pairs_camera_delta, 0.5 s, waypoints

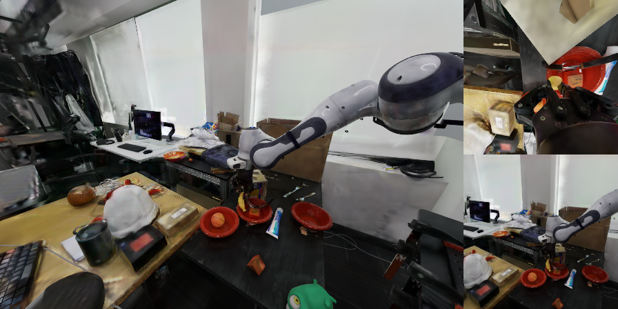R 52 207 739, -8 92 39, 87 26 -42, 24. Camera 565, 1 -93 -36

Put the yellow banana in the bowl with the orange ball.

position x=+8 y=-3 z=-10 rotation rx=-1.0 ry=+1.2 rz=-1.2 grip=-24
